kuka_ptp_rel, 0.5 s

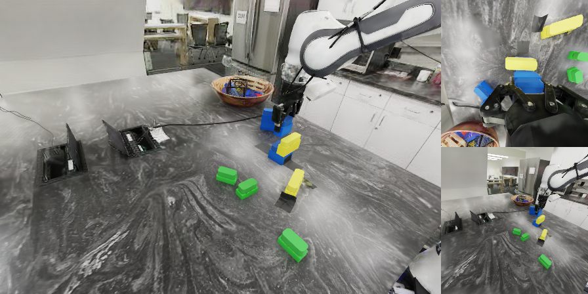R joints 5 1 -16 -121 1 123 2, 542 -99 126, 1 0 -100, 25 97 1, 63. Camera 383 568 488, 43 -69 -58, -83 -55 4

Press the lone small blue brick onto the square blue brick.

PTP_REL {A1 0.04, A2 0.11, A3 -0.01, A4 -0.52, A5 0.05, A6 0.87, A7 0.14}
GRIP(23.8)
